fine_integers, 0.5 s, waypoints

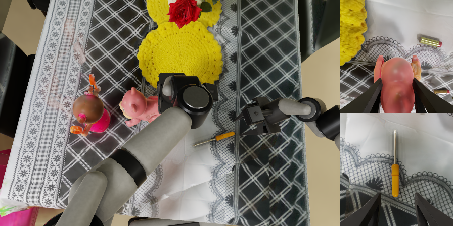R 509 -167 71, -12 63 -77, 98 18 -1, 42. L 578 41 127, 3 13 -99, -100 5 -2, 37. Base. Camera 359 96 804, 28 -8 -96, -11 -99 5
50943,-16688,7083,-16303,-19522,-5796,4189,57846,4086,12746,-20955,21903,1110,3705,0,0,0

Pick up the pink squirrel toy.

50945,-16691,7073,-16316,-19509,-5783,4151,51660,5479,11997,-14338,26807,1005,0,-6,12,-4
